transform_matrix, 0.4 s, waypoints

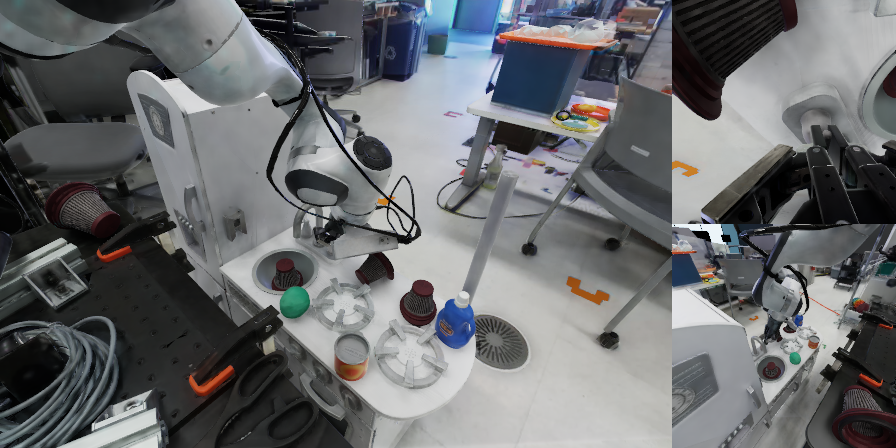R 703 110 61, 19 40 -90, -90 45 1, 9. Camera 232 -334 595, 59 56 -59, 70 -71 3
matrix: -0.404 -0.895 0.188 0.703 -0.801 0.445 0.400 0.110 -0.441 0.011 -0.897 0.061; gripper: 0.009

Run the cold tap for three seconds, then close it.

matrix: -0.039 -0.981 0.190 0.711 -0.906 0.115 0.408 0.107 -0.422 -0.156 -0.893 0.061; gripper: 0.000
